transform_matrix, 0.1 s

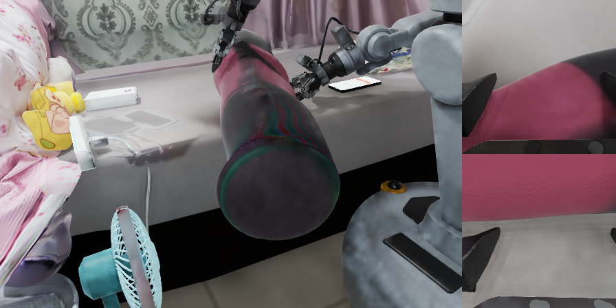R 329 279 10, 29 83 -47, 93 -37 -7, 98. L 396 429 129, 49 22 -84, 76 -58 29, 98. Camera -463 773 353, 81 -35 -48, -42 -91 -6
right matrix: 0.231 0.927 0.294 0.329 0.420 -0.368 0.830 0.279 0.878 -0.069 -0.474 0.010; gripper: 0.098
left matrix: 0.425 0.761 0.490 0.396 0.785 -0.579 0.218 0.429 0.450 0.293 -0.844 0.129; gripper: 0.098

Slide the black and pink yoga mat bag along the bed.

right matrix: 0.269 0.926 0.264 0.342 0.388 -0.355 0.851 0.272 0.882 -0.127 -0.455 0.029
left matrix: 0.420 0.755 0.503 0.407 0.785 -0.581 0.217 0.423 0.456 0.304 -0.836 0.131
